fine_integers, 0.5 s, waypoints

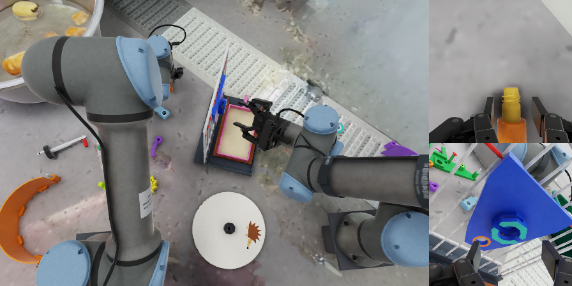R 409 -48 226, 61 71 -35, 67 -23 71, 66. L 684 202 23, 26 2 -97, 11 -99 1, 42. Camera 43 84 973, 34 -6 -94, -8 -100 3
40876,-4825,22555,-16817,-19514,-17868,6633,68384,20218,2300,-31027,-1661,-4048,4210

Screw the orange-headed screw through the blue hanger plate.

40885,-4831,22564,-16815,-19538,-17844,6633,68793,20316,1098,-31052,-1679,-4068,4149
